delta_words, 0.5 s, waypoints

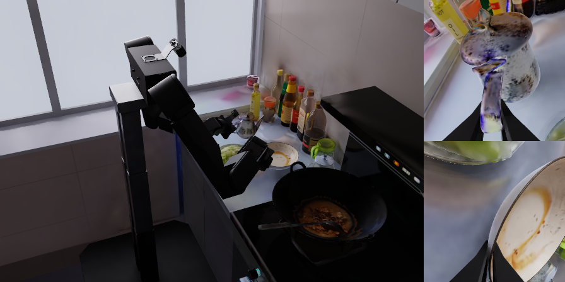R 243 1184 1539, 36 83 42, 55 -55 62, 5. L 105 1153 1799, 59 48 65, 54 37 -76, 17. Base. Camera 1246, 0 56 83, 100 0 0

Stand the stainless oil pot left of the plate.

R right 49 down 1 away 78 ccw 11 close 5 L left 106 away 5 cw 19 tipright 1 close 17 B500500502
